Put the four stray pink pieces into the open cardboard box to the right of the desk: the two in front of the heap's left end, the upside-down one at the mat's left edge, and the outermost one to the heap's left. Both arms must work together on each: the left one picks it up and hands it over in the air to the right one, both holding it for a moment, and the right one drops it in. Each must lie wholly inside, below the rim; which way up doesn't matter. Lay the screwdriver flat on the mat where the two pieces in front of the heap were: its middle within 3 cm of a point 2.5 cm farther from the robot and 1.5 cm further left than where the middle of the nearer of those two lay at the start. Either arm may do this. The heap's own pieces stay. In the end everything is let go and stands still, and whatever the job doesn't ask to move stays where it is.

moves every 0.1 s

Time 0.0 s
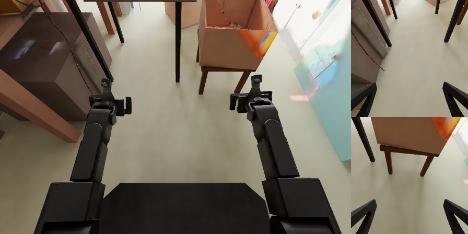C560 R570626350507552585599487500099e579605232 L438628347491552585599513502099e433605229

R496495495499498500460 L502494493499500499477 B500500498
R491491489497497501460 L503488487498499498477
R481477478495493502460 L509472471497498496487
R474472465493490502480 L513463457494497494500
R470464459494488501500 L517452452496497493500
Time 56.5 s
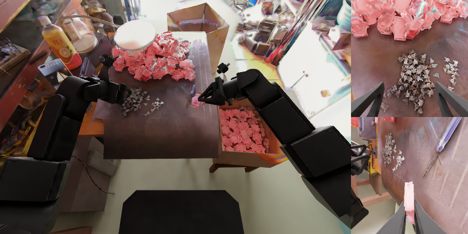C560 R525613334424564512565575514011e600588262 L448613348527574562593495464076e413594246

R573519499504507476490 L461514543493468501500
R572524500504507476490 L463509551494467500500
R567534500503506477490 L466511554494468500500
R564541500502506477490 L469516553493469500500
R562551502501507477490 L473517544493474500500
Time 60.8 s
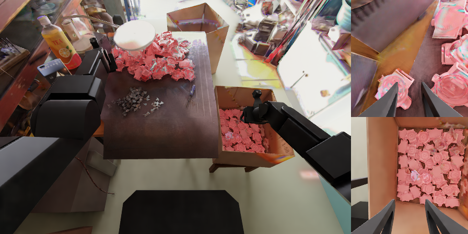C560 R582659341487594531599514501044e610582258 L419630392478582553592499539034e432574291

hold
L500501498
hold
hold
R498494499500499501500 L500500500501500501466
R495488498500499502500 L500500500500500501466
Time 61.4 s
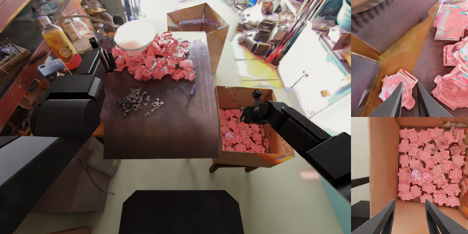C560 R581658340486594530599515501044e611582258 L419630392478581554592499539014e432574291

R489474498499498506500 L501501499500501500480
R482463497499497509500 L499501498499500500493
R478456499500497509500 L500501498499500500494
R474455498500496510500 L501501499500500500494
R468457497500495512500 L500492497
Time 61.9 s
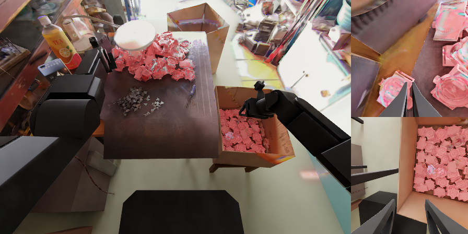C560 R572641337469592525595531504044e615580255 L419629392479582553592499539007e432576289

R468459496499496512500 L501484495
R468461496499496512500 L513476480502502501494
R466461497499496512500 L525467469504505501494
R464462497499496512500 L535467461509517500494
R461461499499495513500 L538467459512527499494
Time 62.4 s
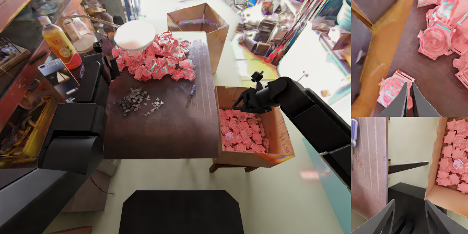C560 R558625333450585517587550506044e615580254 L431626376490584554597495525007e431589273

R456462500499495515500 L532468455513531499494
R455462503500496515500 L523471454512530500494
R453463505500496515500 L525473458511530499494
R451466504500495515500e485501519 L529475460511531499494
R449473504499495515500e483501521 L531479462510531499494
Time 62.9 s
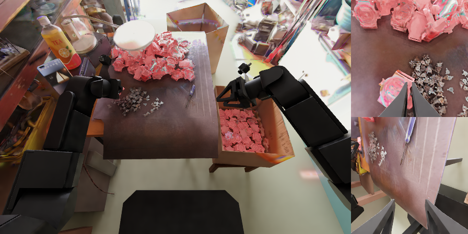C560 R538610331428569509570571508044e608584258 L447619352529575560594489469006e418596248

R451479504499494512500 L532483464509530499495
R445486504498495514500 L535484469508530499495
R444491505497496515500 L537485470508531499495
R447497506497496514500 L539486475508531499495
R449499507497496513500e469506519 L539488477507531498495
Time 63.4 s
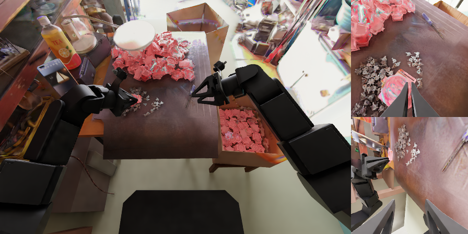C560 R514606331413550500550586509044e595589264 L467614334563565543562491422004e408592243

R448500508496496512500e468504520 L541488482507530498496
R449502507497496510500 L537487488507529498500
R450504506498498508500 L531487492506524498500
R453508502498498506500 L524492495505519500500
R464508502 L516493497504513500497
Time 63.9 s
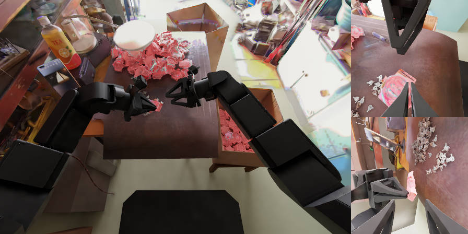C560 R492608332407535494535593506044e581593269 L483611325578560517523497403003e407589253

R471508502 L512493501503508499497
R479504503 L506494503502504499497
R483500503 L504495505
R489497504 L504494506
R493496504 L504493506
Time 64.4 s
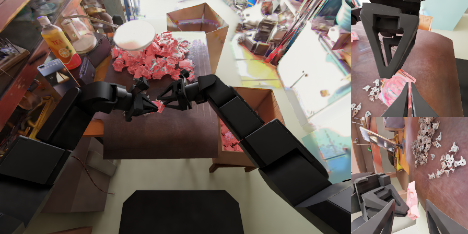C560 R486611331407535494535594505044e576593270 L485611324579559514518498402003e407588255

R494496504 L504493506
R495496504 L503495504
R495496503 L503498501
R497498501
hold
